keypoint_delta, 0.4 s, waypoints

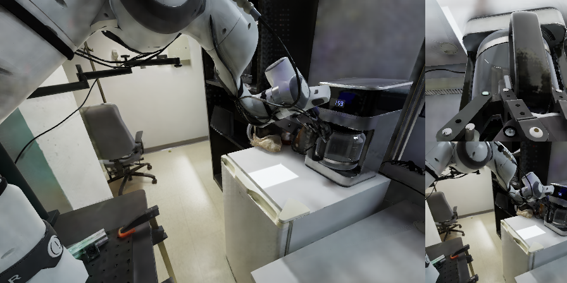R 395 290 611, 61 79 10, -18 1 98, 31. Camera 462, -3 42 91, 100 7 0

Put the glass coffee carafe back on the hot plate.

R508510505494500535505499474
